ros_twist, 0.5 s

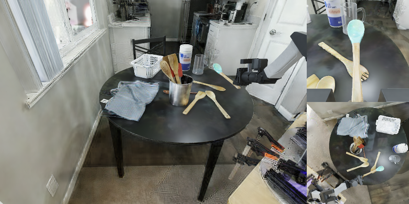R 485 -319 124, 81 -44 -39, -48 -88 0, 17. Camera 84 654 601, 65 -52 -56, -62 -79 1

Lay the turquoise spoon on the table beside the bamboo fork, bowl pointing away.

twist: {linear: {x: -0.006, y: -0.225, z: -0.072}, angular: {x: 0.03, y: 0.02, z: 0.44}}
gripper: {position: 0.000}
